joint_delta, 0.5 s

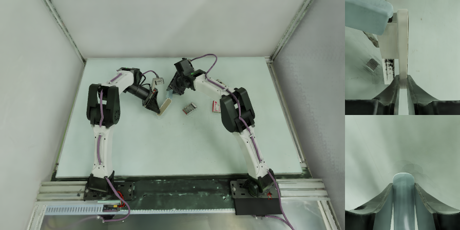R joints 30 142 117 -28 -4 58, 500 42 43, 49 37 -79, -28 -79 -54, 28. L joints -11 139 107 -68 57 53, 376 106 45, -24 -82 -53, -76 -18 62, 9. Camera -104 35 867, 48 0 -88, -1 -100 -1

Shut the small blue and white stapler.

R498517513495470520472 L508510500482501497491
